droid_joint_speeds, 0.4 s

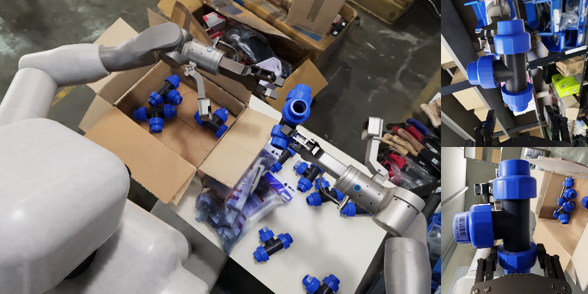R joints 54 86 -63 -101 135 58 35, 380 -184 515, 19 98 -10, 20 -13 -97, 56. L joints -72 35 74 -89 25 -35 -2, 462 -115 532, 8 -100 -5, 19 6 -98, 71. Camera 108 -176 1058, 30 18 -94, 50 -86 0

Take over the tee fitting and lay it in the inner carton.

[0.00, -0.02, 0.00, -0.05, 0.07, -0.04, -0.09, 0.79, 0.01, -0.04, 0.00, -0.01, 0.00, 0.05, 0.00, 0.00]
